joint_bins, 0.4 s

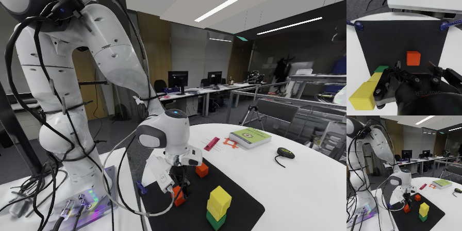R joints 10 4 -40 -158 11 161 -45, 330 -213 80, 0 -1 -100, -7 100 -1, 87. Camera 174 -492 540, 42 83 -37, 88 -46 -3

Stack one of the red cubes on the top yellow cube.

130 128 126 128 128 128 128 255
